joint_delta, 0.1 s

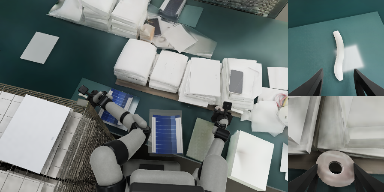R joints 25 5 26 -118 -4 43 -21, 442 -376 34, 75 -13 -65, -18 -98 0, 49. L joints -22 -36 73 -82 -35 26 6, 475 415 52, 36 59 -72, 86 -52 0, 45. Camera 25 52 1212, 38 2 -92, 5 -100 0

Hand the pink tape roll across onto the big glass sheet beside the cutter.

R506506509484514516483457 L500500500500500500500501
